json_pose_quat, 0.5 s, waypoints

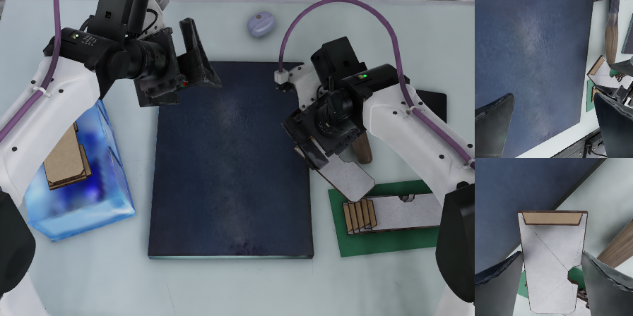R 354 -146 75, 18 21 -96, 68 -74 -4, 62. L 421 84 177, 42 -50 -76, 3 -82 57, 84. Camera -4 2 880, 39 1 -92, 2 -100 0
{"right": {"position": [0.354, -0.146, 0.075], "rotation": [0.069, -0.924, -0.357, -0.122], "gripper": 0.062}, "left": {"position": [0.421, 0.084, 0.177], "rotation": [0.286, 0.934, 0.075, 0.200], "gripper": 0.084}}

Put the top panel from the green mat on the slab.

{"right": {"position": [0.418, -0.088, 0.077], "rotation": [0.014, -0.981, -0.111, -0.159], "gripper": 0.050}}
